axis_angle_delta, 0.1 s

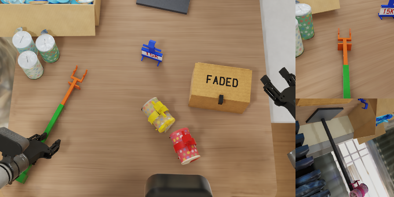R 398 -260 351, 86 51 -3, -46 80 38, 62. L 301 343 89, 60 -37 -71, -45 -89 8, 42. Camera -6 51 1324, 34 0 -94, 1 -100 0

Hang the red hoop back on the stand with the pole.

right position: 0.0 0.0 0.0; rotation: -0.26 -0.83 0.50 0.1; gripper: 6.2
left position: -1.7 1.3 -0.7; rotation: -0.51 -0.75 0.42 2.8; gripper: 4.2
